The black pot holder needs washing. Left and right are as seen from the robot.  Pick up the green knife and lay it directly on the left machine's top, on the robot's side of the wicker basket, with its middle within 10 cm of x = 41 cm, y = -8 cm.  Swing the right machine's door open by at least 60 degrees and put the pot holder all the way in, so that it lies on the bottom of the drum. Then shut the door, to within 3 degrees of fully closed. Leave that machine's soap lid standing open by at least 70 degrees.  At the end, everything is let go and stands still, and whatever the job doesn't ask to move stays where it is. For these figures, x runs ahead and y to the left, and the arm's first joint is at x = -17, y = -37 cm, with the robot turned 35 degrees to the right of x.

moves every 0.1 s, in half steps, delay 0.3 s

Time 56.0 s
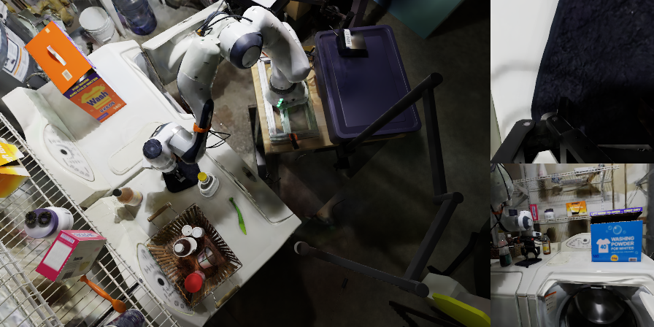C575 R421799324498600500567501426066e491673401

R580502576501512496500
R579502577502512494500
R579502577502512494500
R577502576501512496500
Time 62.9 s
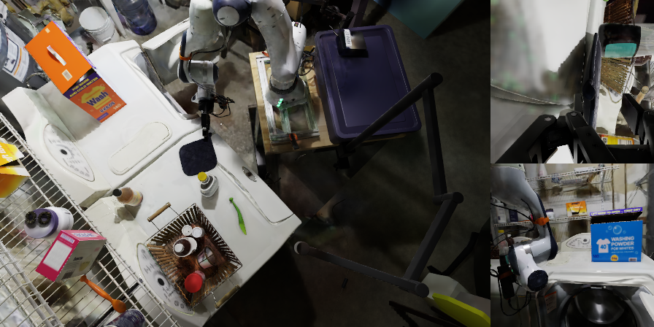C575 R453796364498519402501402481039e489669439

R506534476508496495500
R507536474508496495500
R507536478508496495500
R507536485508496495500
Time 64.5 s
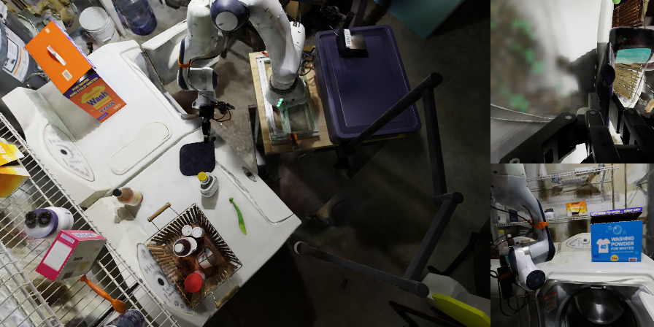C575 R453800358500522402500402478011e486672436

R499500504
R499500504
R501500506
R502500504
R502500504
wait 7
R501468513
R502438523
R504412541501502498490
R513390554499502497490
R523378579496510488490
R529376602494520480491
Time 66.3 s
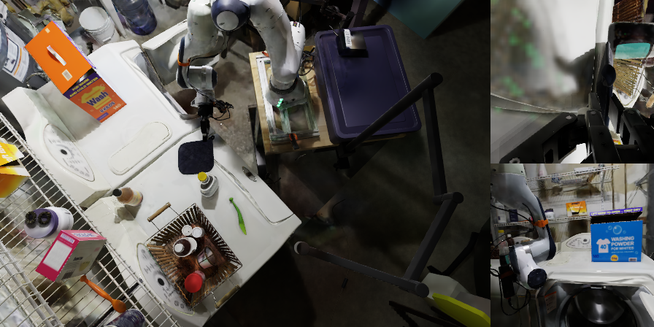C575 R451798361499523403499403477010e490669436

R535382623491528473492
R539386630491530470492
R539398616491528473492
R537410598492524476492
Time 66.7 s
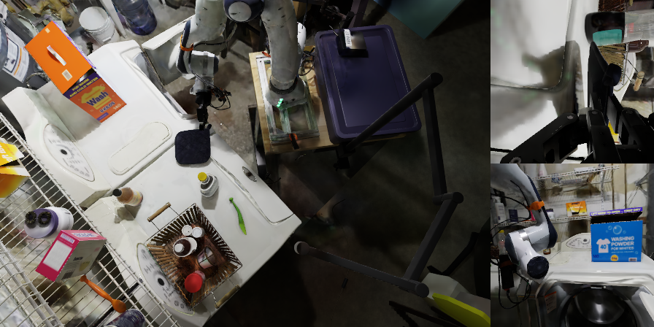C575 R450784374492523403488403478008e502659437

R536420581493520478492
R532440550493512486492
R527448551493512486492
R521456559492514483492
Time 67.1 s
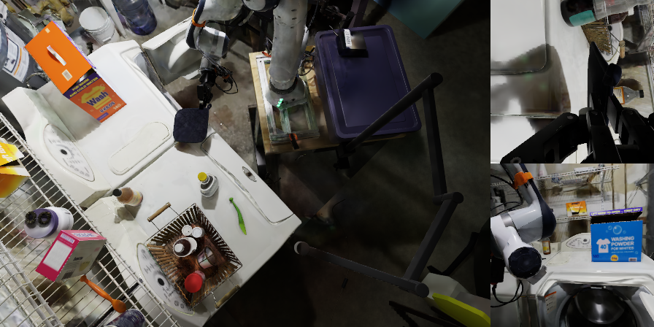C575 R451774391481522404473405484008e515653439

R519458570493516481492
R513466580493522478492
R509472585490526475492
R511476560491518480492
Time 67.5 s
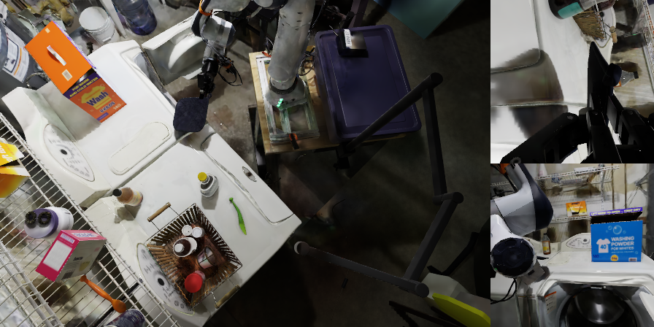C575 R451768403473522406462408489008e523650439

R508486558493518478492
R501496560492520476492
R501496546493516481492
R495508556494518480492
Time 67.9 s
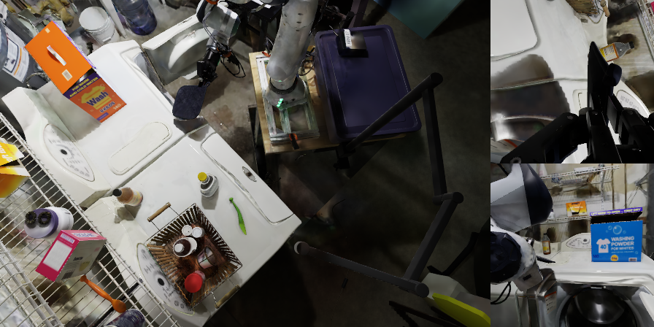C575 R450767414464523410452413497008e527649440

R487520563494520477492
R487520556496516481492
R481526562494520480492
R477534569492522476492
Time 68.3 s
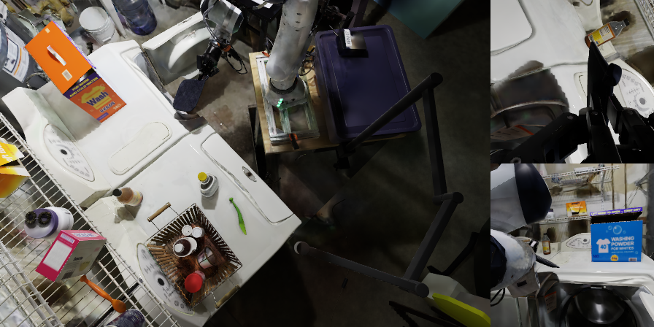C575 R449768424456525414441419506008e527649442

R479530558493520478492
R473532564493522478492
R470534569491524477492
R472528558493520481492
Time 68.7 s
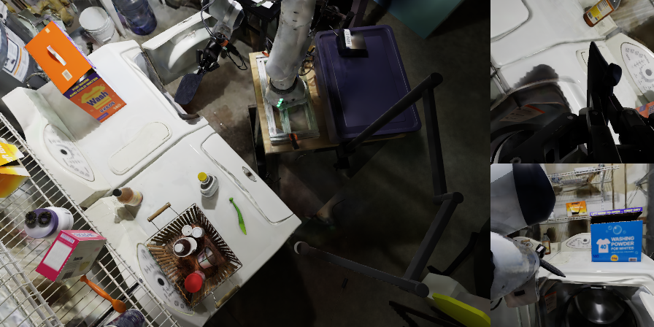C575 R447772432451529418434426513008e526650444

R470532561491524480492
R468538567491526477492
R473532552491522480492
R471542552493524478492
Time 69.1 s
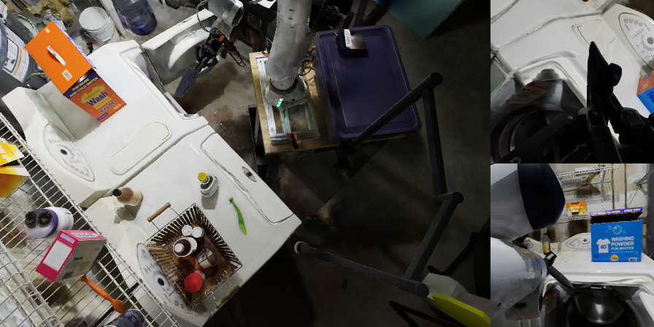C575 R443777443445534424428435523008e522652448

R468550553492526476492
R465566551492528476492
R461576546491526477492
R466570530492518483492
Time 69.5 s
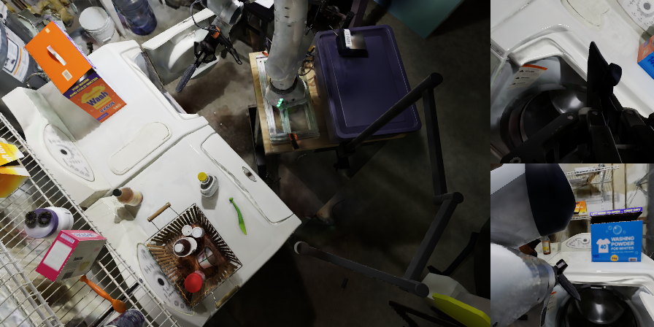C575 R439782451440539430424443533008e519654450

R466580516491514485492
R462588507493512486492
R458596502493512486492
R466574494495508490492
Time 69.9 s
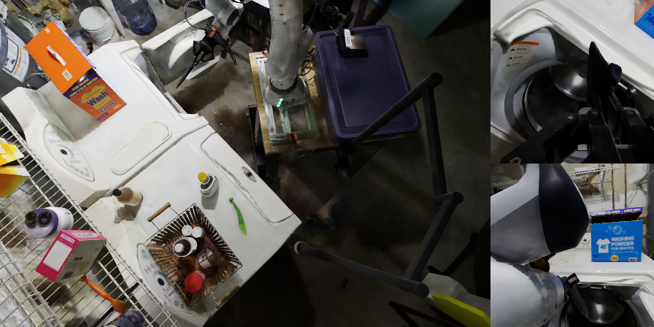C575 R435792460436544438424454545008e512658455

R466576490494508491492
R465580487497508491492
R464590486495510490492
R468578484495508492492
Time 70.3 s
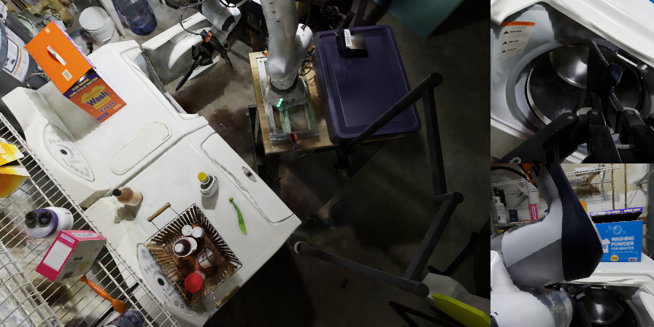C575 R432803462435547440424459550008e505664459

R467582481495508492492
R466588483495510492492
R462594482497510491492
R467578481497508493492
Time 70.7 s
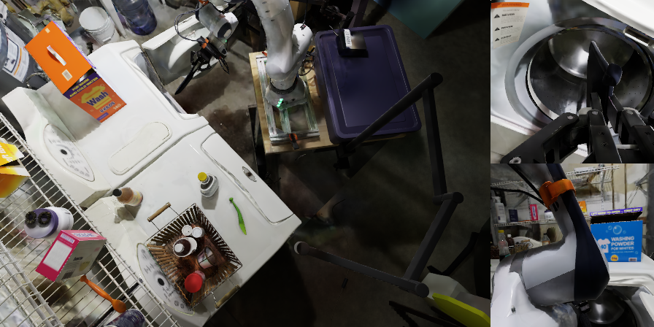C575 R428815461435551444425465555008e497671462

R462580478495508492492
R454580475495510492492
R448586473495512490492
R439586465495510492492
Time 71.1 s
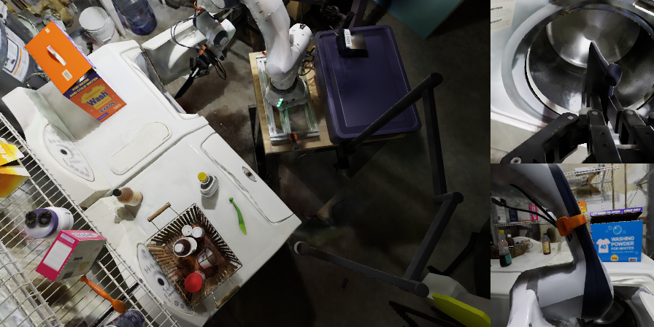C575 R424827461435554447426469559008e490679464

R434584459496506495492
R434578459495504497492
R427570458
R421564456
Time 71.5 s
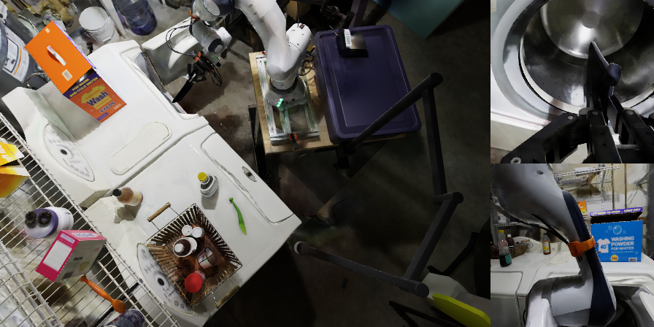C575 R418836459435556450427472563008e484687464

R420558455
R416556450
R415554447
R415554447
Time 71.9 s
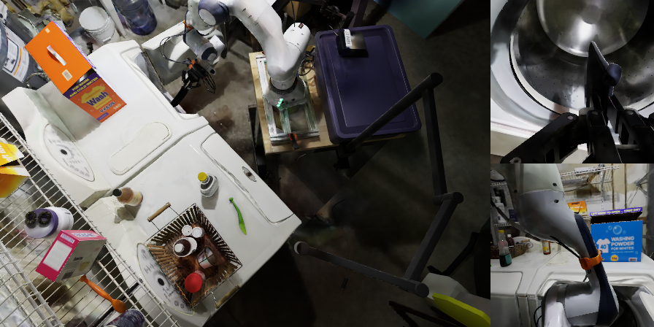C575 R409846455435557450427473563008e478696463

R414552449
R411552449495504504492
R423544457495504504492
R422544459494504506492
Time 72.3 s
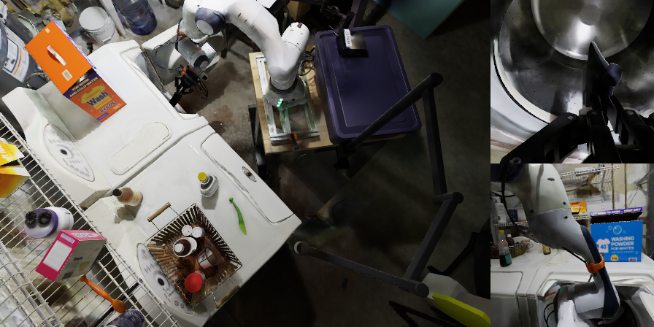C575 R396853448435557449427473563008e472706459

R419542459494506506492
R433534468494506506492
R435540460494506506492
R434546455494506506492
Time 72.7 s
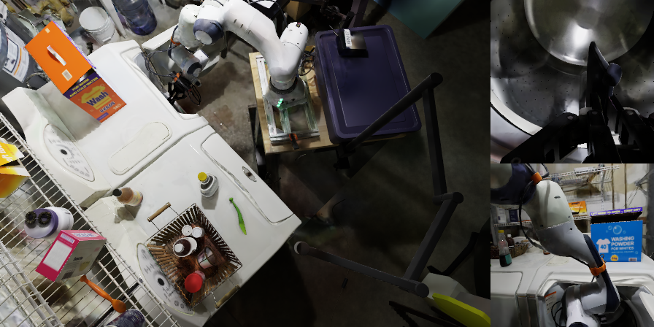C575 R386857443434556449428472563008e469713456

R441558445493506503492
R446566436493504500492
R456574431492504497492
R462576430492504497492
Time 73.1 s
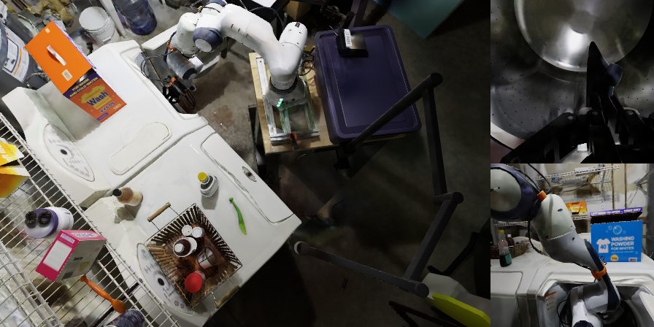C575 R376863438432553449429470564008e467723453

R473576435495504497492
R479574441495506497492
R491570449496506495492
R496566455496504495492
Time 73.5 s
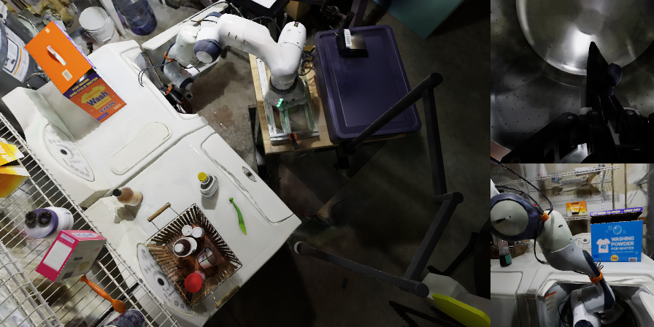C575 R372871430434554448428472563008e465732448

R503562459497504493492
R507562459497504493492
R510560459497504493492
R512562455497504493492
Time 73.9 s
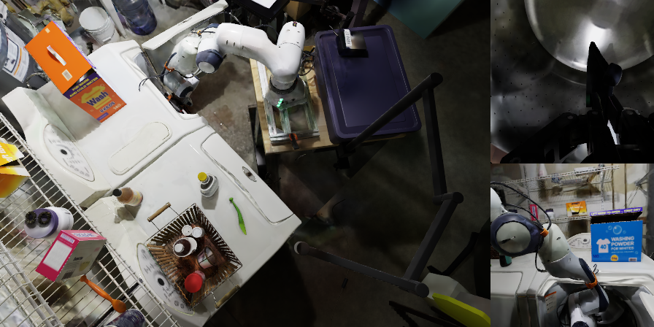C575 R372881422436556448426474563008e465741443

R512562455499504494492
R512562455499502494492
R513558458497504493492
R511554462496504495492
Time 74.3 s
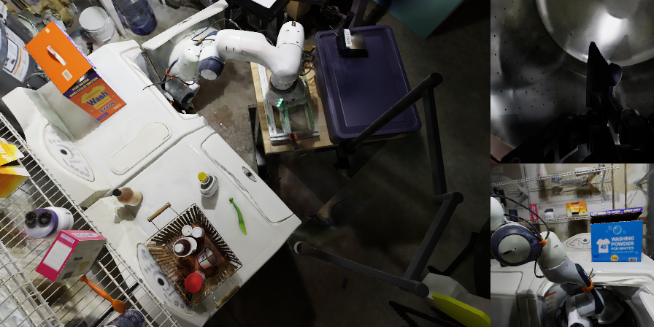C575 R375889417438559448425476562008e466748439

R509546468496504495492e515550469
R504534479497504498492e512538477
R504528483
R503524485497504498492
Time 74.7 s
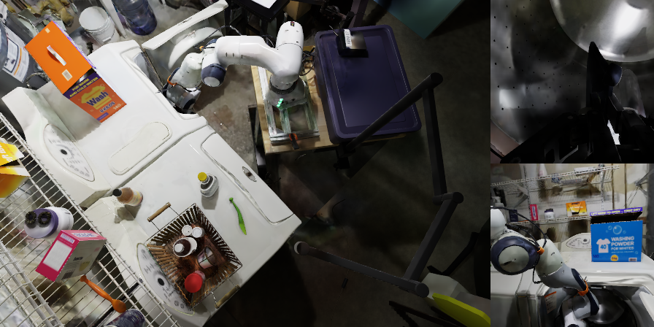C575 R377896412441562448424478561008e468754435

R504524486497504498492
R506526487497504498492
R509526487497504498492
R509526487498504496492
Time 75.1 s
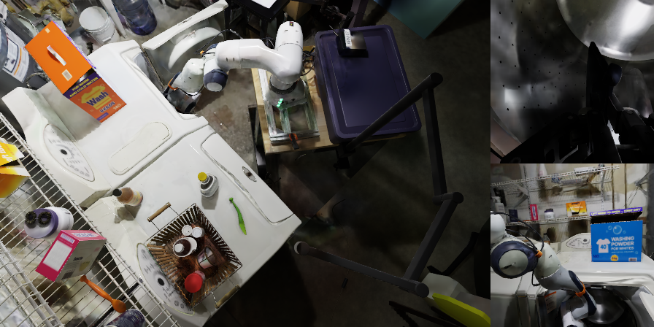C575 R378899409442563448423478560008e469758432

R508524488498504496492
R505520492497504498492
R506514494497504498492
R505512496497506498492
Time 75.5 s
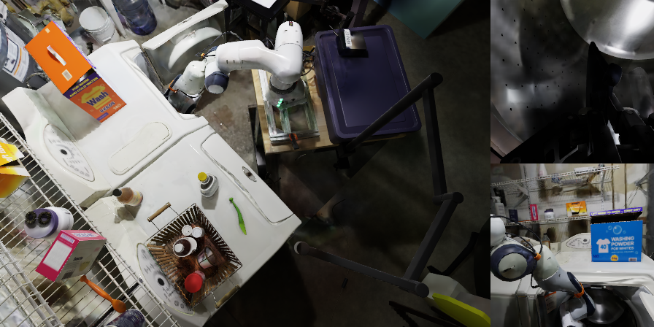C575 R378902408442563448423479560008e470760431

R505510496496506499492
R505508496496506499492
R504508498496504499492
R502506497
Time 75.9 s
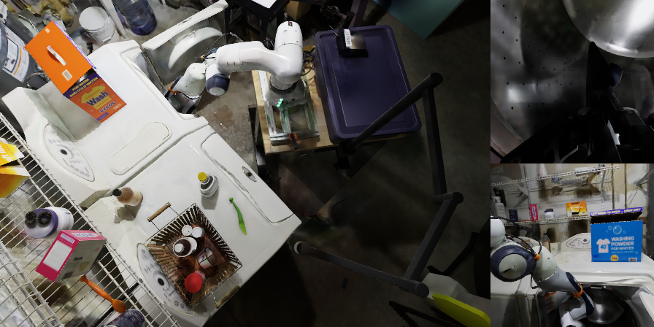C575 R378903407443564449423479560008e470761430

hold
R498498496
R498496496
R498496496
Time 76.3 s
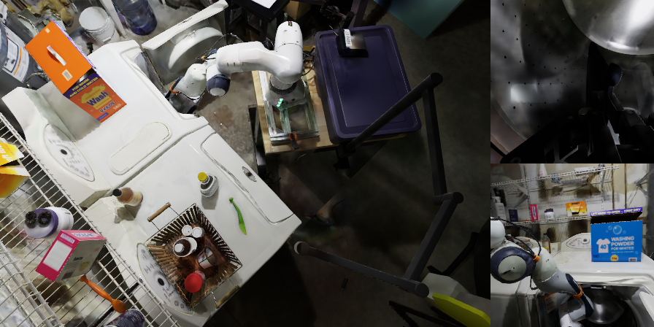C575 R379904407442564449424480562008e471763430

hold
hold
hold
hold
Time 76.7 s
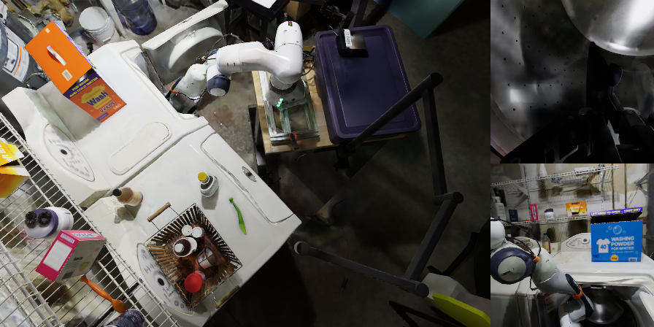C575 R379904407442563449424480562008e471763429

hold
R501500503500500500515
R502500501500500500515
R501500503500500500515
R501500503500500500507
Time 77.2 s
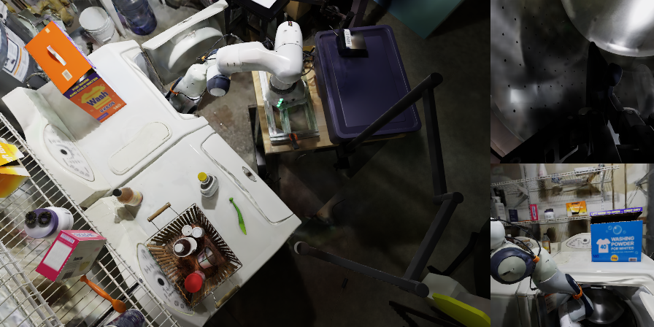C575 R379904407442563449424480562008e471763429

hold
hold
hold
hold
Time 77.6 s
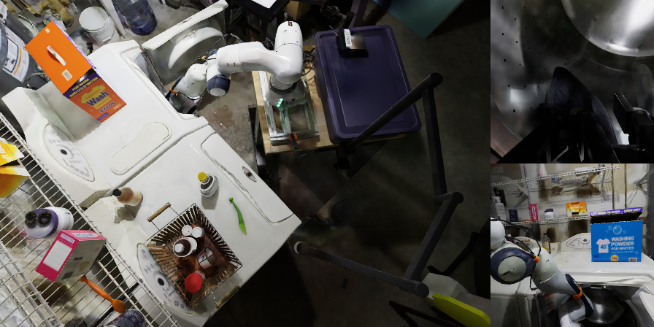C575 R379904407442563449424480562023e471763430

hold
hold
hold
hold
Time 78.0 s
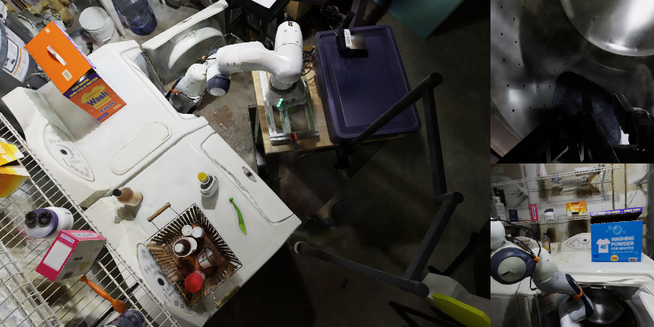C575 R379904407442563449424480562023e471763430

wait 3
R492470519498500503500
R482442538497502508500
R472414558498502511500
R469394570497504512500
R471386570497504512500
R479384565498504511500
R492386564499502509500
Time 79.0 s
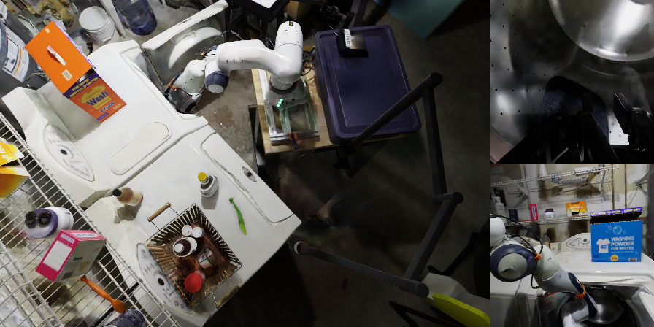C575 R375898412439559448426479564023e469759433

R502386563499502509500
R524384570502500508500
R543382580503500507500
R574388581504498501491
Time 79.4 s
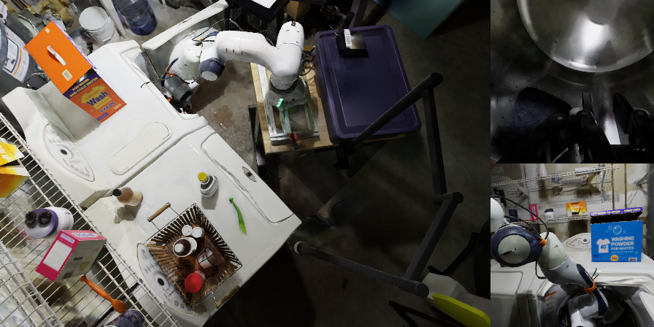C575 R368883423433554449429475566023e466747441

R598394580507496497491
R611410560506494494479
R615422544505494492486
R612432533504492491488
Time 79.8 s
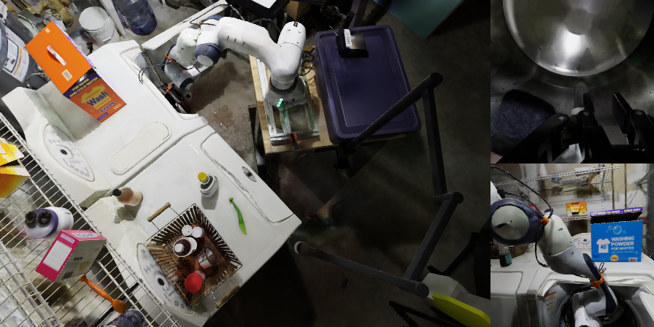C575 R371869436430551450432472567018e466732449

R588446519504494493500
R593434529503494495500
R603420543504496498500
R617404562
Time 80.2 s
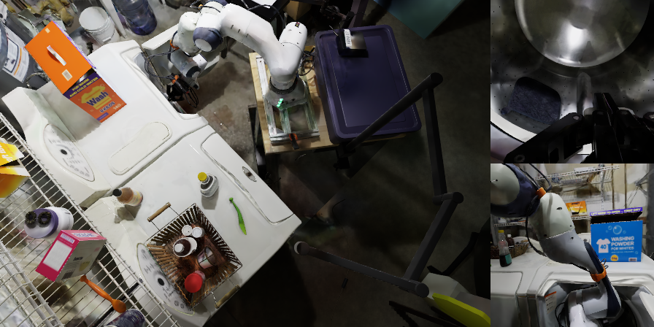C575 R385861444433554450430474566000e468717454

R624390573
R594408554
R585402553
R583398552
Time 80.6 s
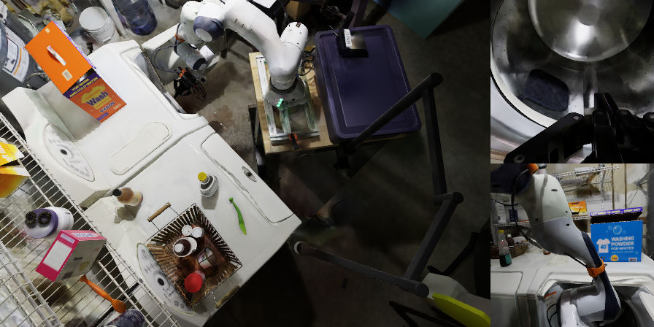C575 R400852452435556449428475565000e472705458

R577396555508486495500
R569394559513476492500
R552392560518470488500
R539394557520466484500
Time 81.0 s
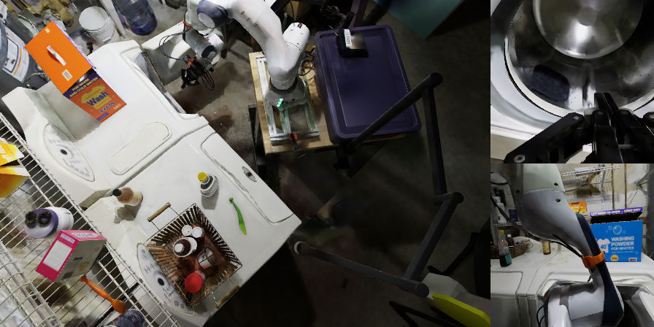C575 R412841460436556448427474563000e479693461

R531396556521464483500
R526402555525462480500
R521406556526462479500
R514406559526462479500
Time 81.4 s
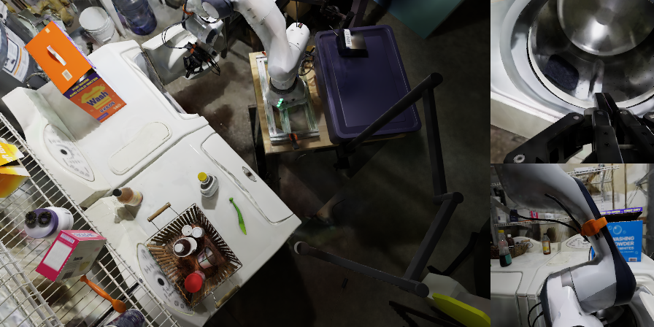C575 R418829468447563443416474548000e485683461

R510406561525462480500
R507406562524462482500
R508406565524462482500
R507408566524462482500
